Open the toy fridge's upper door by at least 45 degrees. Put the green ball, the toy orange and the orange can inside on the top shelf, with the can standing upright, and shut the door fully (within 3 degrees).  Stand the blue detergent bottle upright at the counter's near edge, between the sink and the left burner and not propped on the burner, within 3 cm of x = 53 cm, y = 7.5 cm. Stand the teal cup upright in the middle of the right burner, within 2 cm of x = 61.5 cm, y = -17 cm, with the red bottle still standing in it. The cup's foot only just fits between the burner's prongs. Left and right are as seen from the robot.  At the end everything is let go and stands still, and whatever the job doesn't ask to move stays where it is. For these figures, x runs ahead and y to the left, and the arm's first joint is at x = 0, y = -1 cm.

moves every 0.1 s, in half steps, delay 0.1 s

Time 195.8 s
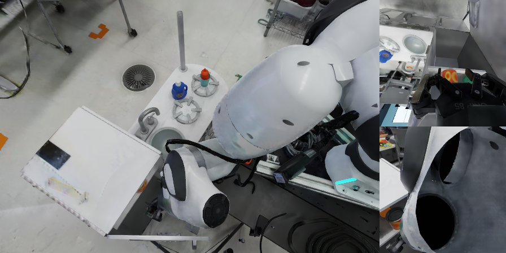C567 R474705281453586522461502408076e560557292

R602342515493498479500
R598324508497500486500
R598318500501500487500
R570324479507490484500
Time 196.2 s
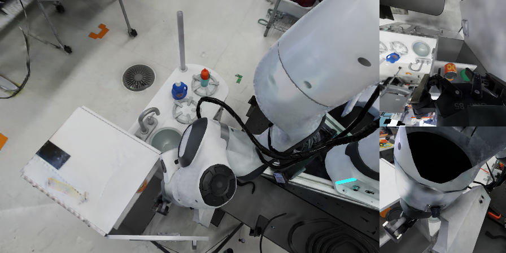C567 R482684281463592514463499407076e574542298

R547336465514484480500
R519362437518472473500
R497388411518464467500
R500422394506462459485
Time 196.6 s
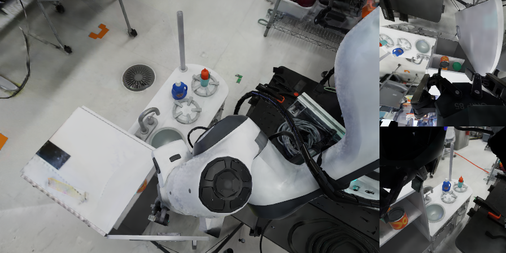C567 R483658272467594513471503404076e592531296

R505450383496462452485
R519478394489468451477
R529500403486474451486
R530514429488482458485
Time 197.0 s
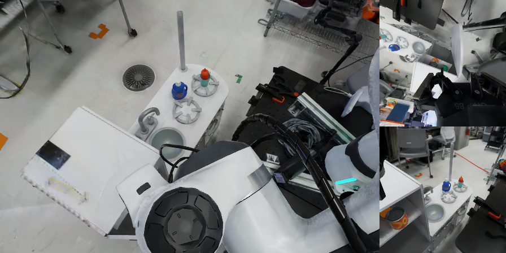C567 R484647255482598506489504401057e594531293

R526518447489486465492
R519518471494492475500
R517514488497496480500
R516510498501498484500
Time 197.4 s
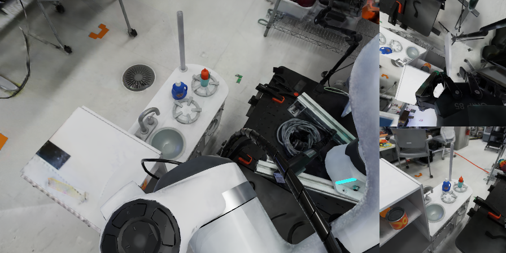C567 R486648247494600499497498400046e589533293

R518508501503500486500
R518506501504500487500
R520508500503500489500
R516506501501500490500
